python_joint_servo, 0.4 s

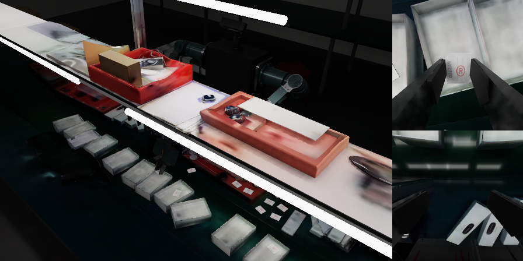R joints -70 74 101 -113 17 132 -5, 434 -415 163, 4 2 -100, 1 -100 -2, 80. L joints -131 -113 156 -51 -8 76 -57, 589 -36 85, 41 -6 -91, -18 -98 -1, 32. Camera 1503 1042 1302, -62 -55 -56, -67 75 0
right.servo_j([-1.225, 1.293, 1.768, -1.967, 0.302, 2.312, -0.083])
right.gripper.move(0.080)
left.servo_j([-2.291, -1.978, 2.721, -0.890, -0.145, 1.325, -0.990])
left.gripper.move(0.032)

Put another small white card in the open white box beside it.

left.servo_j([-2.290, -1.984, 2.727, -0.871, -0.147, 1.315, -0.994])
left.gripper.move(0.029)
